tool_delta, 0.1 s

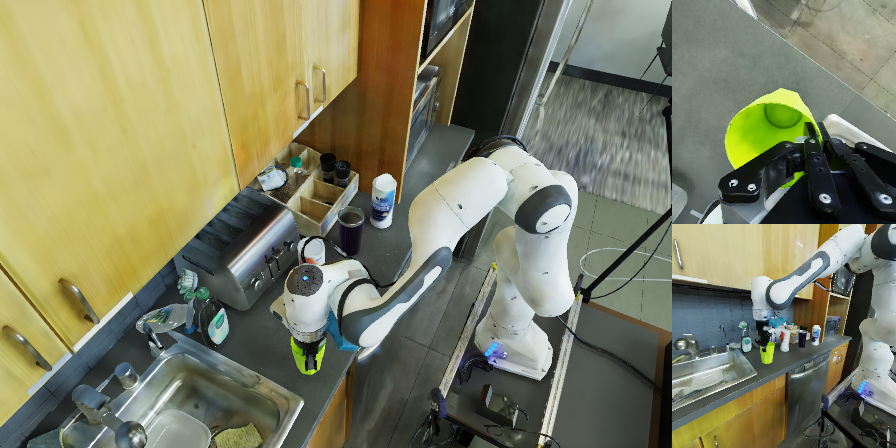R -62 1022 542, -3 100 6, 9 7 -99, 6. Camera 1282, 0 72 70, 100 0 0

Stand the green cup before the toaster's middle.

R502500493501503500494
